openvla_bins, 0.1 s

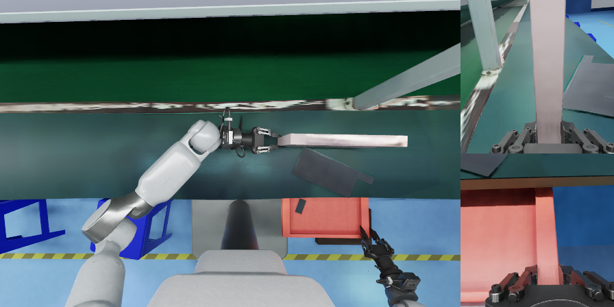R 513 284 864, 2 -56 83, 100 0 -3, 28. L 183 -43 805, 94 2 35, -2 100 2, 30. Camera 849, -4 -2 -100

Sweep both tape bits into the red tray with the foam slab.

128 128 128 128 128 128 0 127 131 127 128 127 128 0
